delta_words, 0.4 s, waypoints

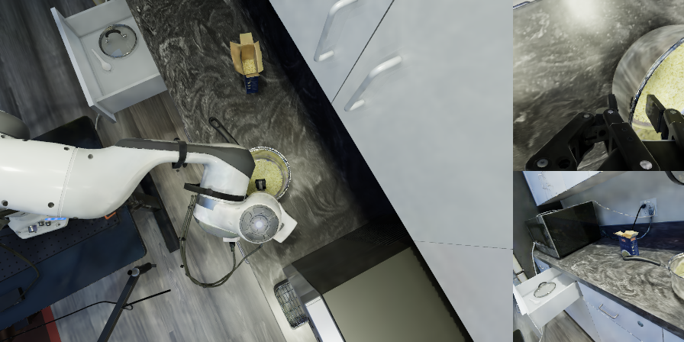R 19 818 81, 4 98 21, -8 -21 97, 36. Camera 897, 0 98 21, 100 0 0

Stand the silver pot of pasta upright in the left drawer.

R right 0 tipaway 0 close 36
